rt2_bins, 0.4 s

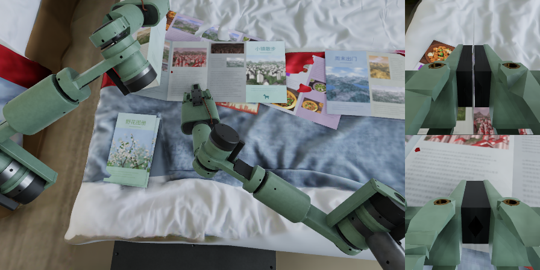R 654 13 20, 80 17 -57, 20 -98 0, 0. L 810 111 209, 79 0 -62, 3 -100 3, 1. Camera 302 -70 734, 27 7 -96, 7 -100 -6

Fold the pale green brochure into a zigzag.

0 128 128 128 128 128 128 255 128 115 115 130 128 128 255
